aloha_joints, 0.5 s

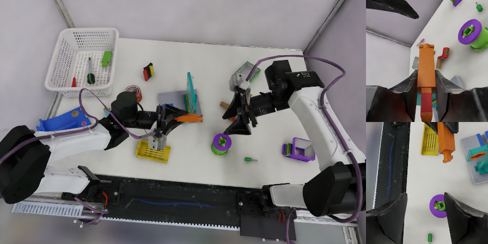R joints 11 80 73 -78 -62 -70, 200 -131 224, -12 87 -47, 98 1 -22, 57. L joints -36 76 28 37 51 66, 230 0 188, 5 -99 -10, -53 6 -85, 22. Camera -122 -14 829, 46 2 -89, 7 -100 1
[-0.631, 1.329, 0.493, 0.638, 0.884, 1.160, 0.25, 0.189, 1.391, 1.273, -1.358, -1.076, -1.219, 0.66]

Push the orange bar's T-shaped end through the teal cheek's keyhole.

[-0.420, 1.372, 0.399, 0.847, 1.059, 0.649, 0.00, 0.188, 1.391, 1.273, -1.358, -1.076, -1.219, 0.66]
